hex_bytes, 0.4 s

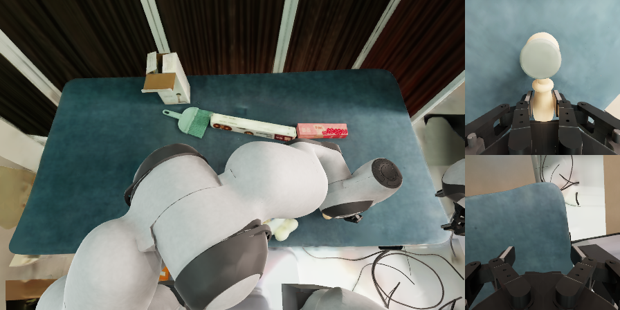R 565 720 153, 0 100 0, -14 0 -99, 81. L 312 838 185, 0 100 -1, 61 -1 -79, 28. Camera 875, -2 91 41, 100 2 0

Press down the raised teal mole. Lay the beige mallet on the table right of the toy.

8247F97FA8008008000C6803801848800800800FFF
